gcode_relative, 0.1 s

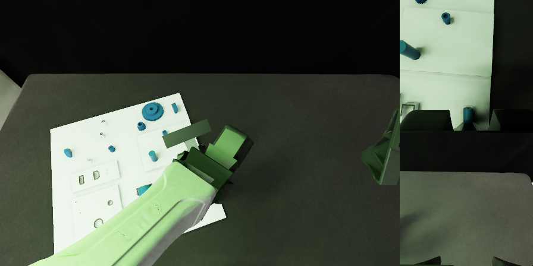R 336 -253 232, 73 -1 -68, -1 -100 1, 74. L 353 45 23, 45 20 -87, 41 -91 0, 11. Camera 201 32 567, 47 3 -88, 1 -100 -2

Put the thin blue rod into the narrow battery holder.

T2 G91 G1 X-4.5 Y10.5 Z4.3 A-0.4 B1.3 C-0.9 S0.0
